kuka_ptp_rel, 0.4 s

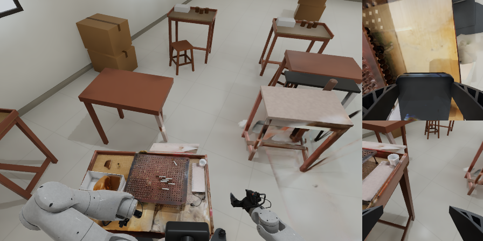R joints -6 21 -30 -133 73 8 -12, 359 -304 157, 78 23 -58, 26 -96 -3, 89. L joints 124 40 -85 -139 -32 39 -18, 245 307 95, 15 15 -98, -97 22 -12, 74. Camera -64 22 1205, 68 2 -74, 4 -100 2

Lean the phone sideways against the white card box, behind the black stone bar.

R: GRIP(89.1)
L: PTP_REL {A1 -5.36, A2 -2.09, A3 9.91, A4 0.25, A5 3.08, A6 -2.79, A7 5.48}
L: GRIP(33.0)
